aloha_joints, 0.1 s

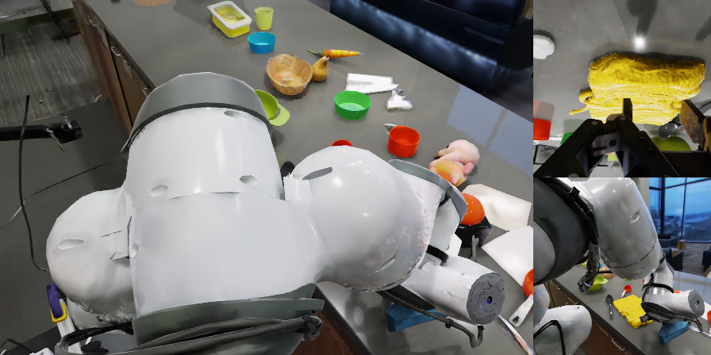R joints 64 -24 -90 -151 37 139 -127, 426 -32 70, 25 69 -68, -94 34 -1, 50. Camera -50 -331 786, 40 60 -69, 83 -56 0
[1.112, -0.422, -1.568, -2.628, 0.642, 2.434, -2.216, 0.56]

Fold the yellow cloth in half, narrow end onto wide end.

[1.290, -0.460, -1.697, -2.637, 0.675, 2.525, -2.246, 0.57]
